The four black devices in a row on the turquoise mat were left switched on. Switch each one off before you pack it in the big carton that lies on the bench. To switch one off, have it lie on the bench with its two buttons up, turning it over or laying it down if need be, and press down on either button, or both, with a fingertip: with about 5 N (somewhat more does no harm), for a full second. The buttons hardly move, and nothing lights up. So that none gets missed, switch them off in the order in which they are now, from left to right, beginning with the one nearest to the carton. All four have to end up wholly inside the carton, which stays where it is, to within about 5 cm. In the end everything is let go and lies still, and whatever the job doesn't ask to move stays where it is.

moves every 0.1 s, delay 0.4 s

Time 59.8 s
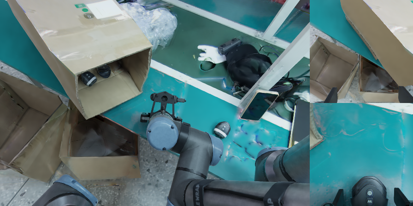C563 R514687330506585553599500489075 L402585317493587548600503508088

hold
R500499500500500500460
R500499500500500500460
R500499500500500500460
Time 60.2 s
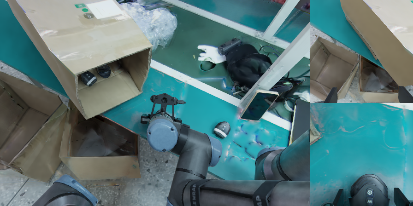C563 R514689330506585553599500489069 L402585317493587548600503508088

R500499500500500500460
hold
hold
hold
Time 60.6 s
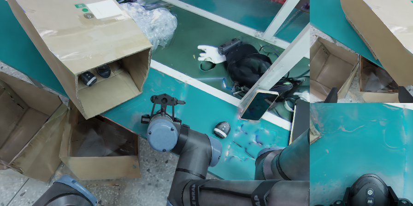C563 R514689330506585553599500489055 L402585317493587548600503508088

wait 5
R499487498
R498475496
R487466498504495502490
R477461502508490504490
R459467510515482507490
R445474517520475510490
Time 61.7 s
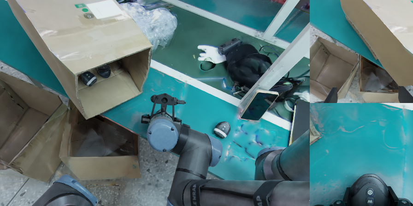C563 R514688330506585552599500489055 L402585317493587548600503508088

R435481522524471512490
R430486525526468513490
R425489534526468513490
R421491542526469512490
